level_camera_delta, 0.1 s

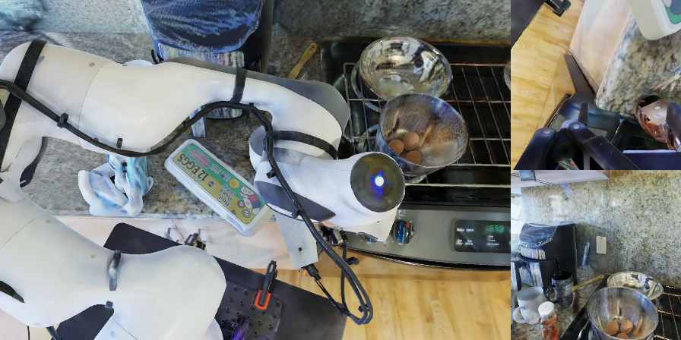R 123 695 252, -5 97 24, -34 -24 91, 75. Camera 798, 0 89 45, 100 0 0

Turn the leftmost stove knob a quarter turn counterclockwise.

R584521481519524508501
